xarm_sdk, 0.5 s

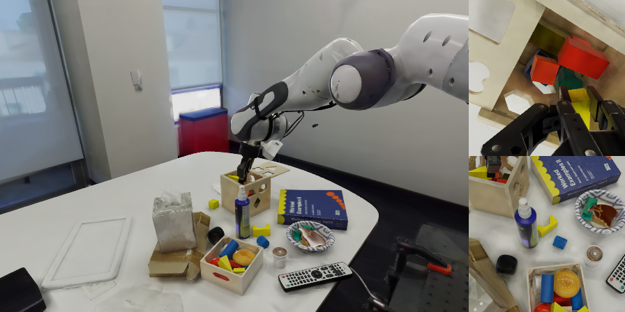R 779 -258 127, 24 3 -97, -30 95 -4, 24. Camera 155 523 610, 60 -71 -36, -77 -64 -3
arm.set_servo_cartesian([779.0, -257.6, 126.7, -177.6, 13.8, -161.9])
arm.set_gripper_position(235)

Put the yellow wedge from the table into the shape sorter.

arm.set_servo_cartesian([785.6, -259.5, 95.5, -176.8, 14.7, -162.2])
arm.set_gripper_position(360)
